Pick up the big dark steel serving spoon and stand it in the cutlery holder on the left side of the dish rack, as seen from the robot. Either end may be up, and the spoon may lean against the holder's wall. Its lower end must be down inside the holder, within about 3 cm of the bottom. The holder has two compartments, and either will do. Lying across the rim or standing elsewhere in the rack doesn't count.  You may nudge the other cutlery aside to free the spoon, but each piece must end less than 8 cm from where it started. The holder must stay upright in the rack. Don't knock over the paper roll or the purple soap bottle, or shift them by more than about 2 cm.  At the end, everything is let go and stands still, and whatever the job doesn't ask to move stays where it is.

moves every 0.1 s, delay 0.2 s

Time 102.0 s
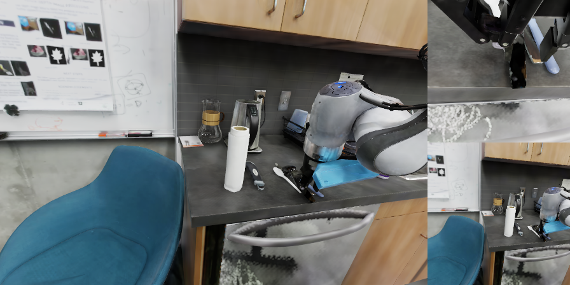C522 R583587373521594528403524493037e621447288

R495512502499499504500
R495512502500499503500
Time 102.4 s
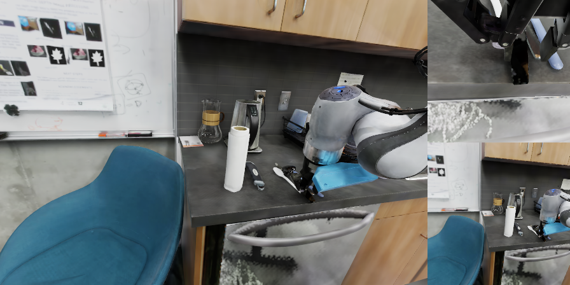C522 R583590373521594528403524493037e621447291

R500500500500500500500
hold
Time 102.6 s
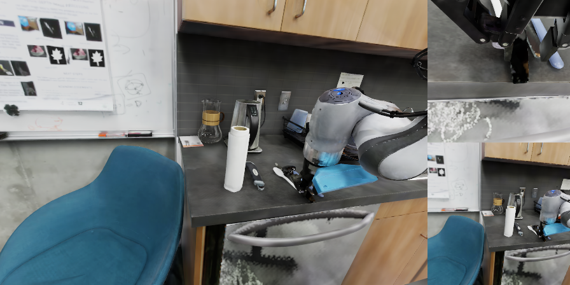C522 R583590373521594528403524493037e621447292

hold
hold
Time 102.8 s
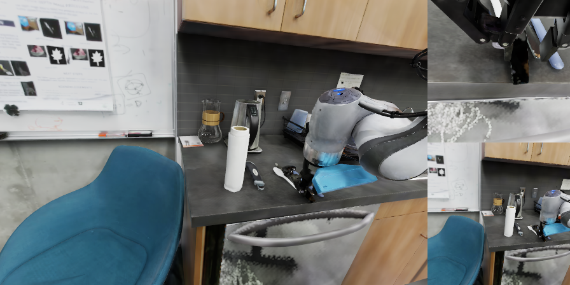C522 R583590373521593529403524493037e621447292

R500500499500500500463
R500500499500500500463
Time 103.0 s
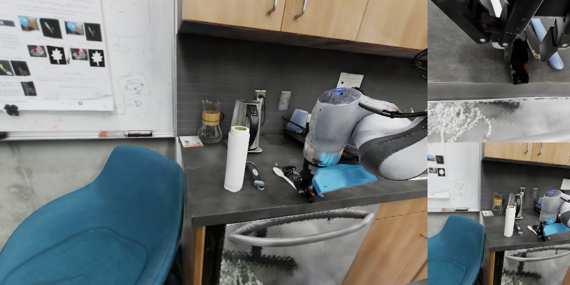C522 R583590373521593529403524493037e621447292

R500500499500500500465
R500500499500500500475
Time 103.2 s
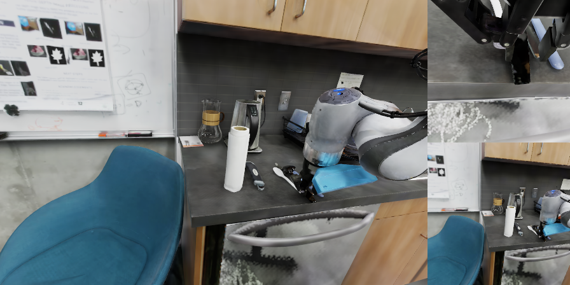C522 R583590373521593529403524493025e621447292

R500500500500500500479
R501500500500500500480
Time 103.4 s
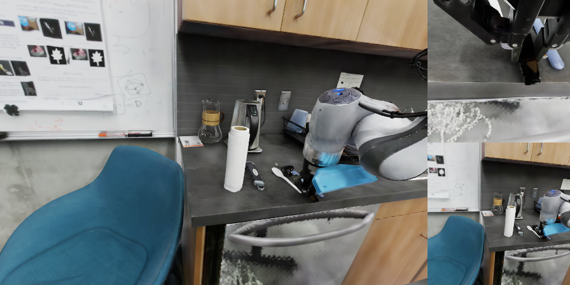C522 R583590373521593529403524493020e621447292

R501500500500500500480
hold
hold
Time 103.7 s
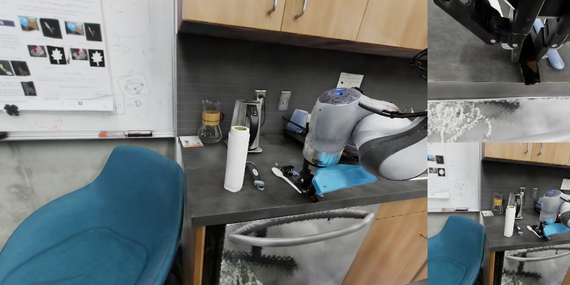C522 R583590373521593529403524493020e621447292

hold
hold
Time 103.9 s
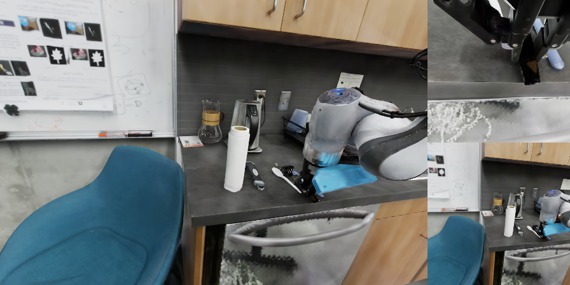C522 R583590373521593529403524493020e621447292

hold
hold
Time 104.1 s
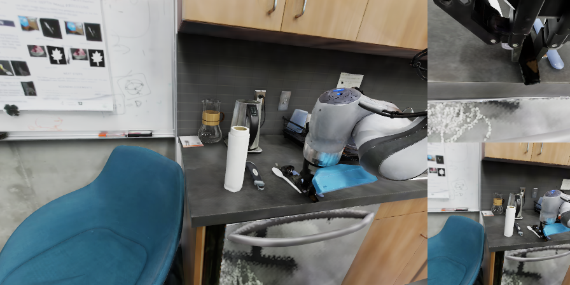C522 R583590373521593529403524493020e621447292

hold
hold
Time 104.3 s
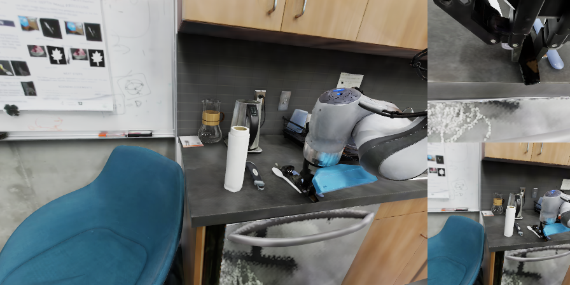C522 R584590373521593529403524493020e621447292

R501493500
R503486500
R505474500
R507464500
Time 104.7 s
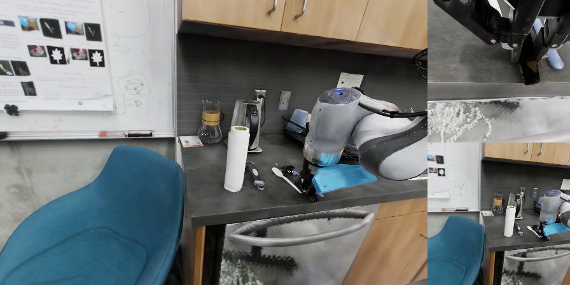C522 R584589374521594528403524493020e621447291

R506469499
R504478497
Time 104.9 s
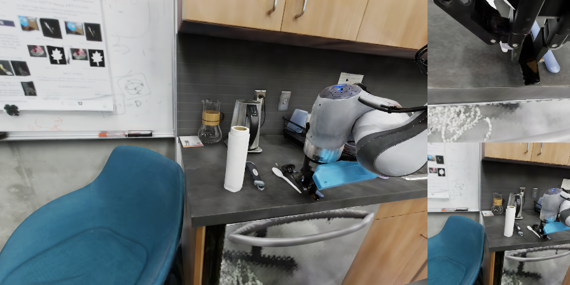C522 R584586374521594527403524494020e621447288

R503488496
R503496495
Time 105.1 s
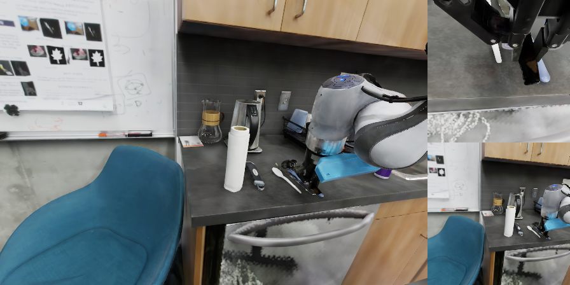C522 R585582375522593528403524494020e622447283

R502498496
R501499497
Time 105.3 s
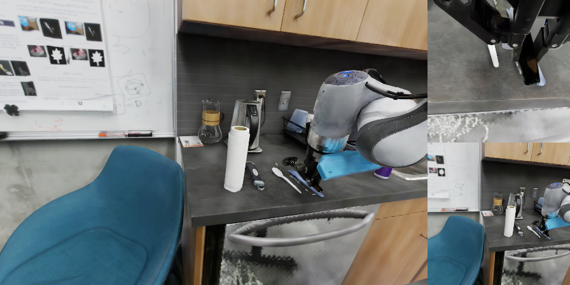C522 R585581374522593529403525494020e622447282

R500498498
R500498499
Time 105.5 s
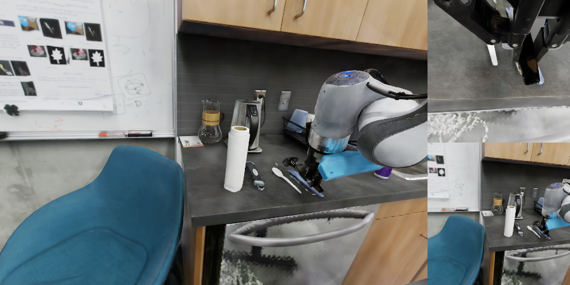C522 R585581374522593529403525493020e622446281

R500498499
hold
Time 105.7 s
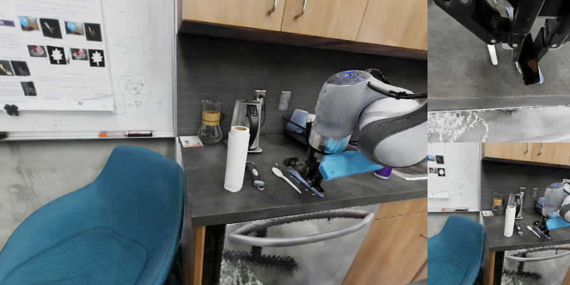C522 R585581374521593529403524493020e623446281

hold
hold
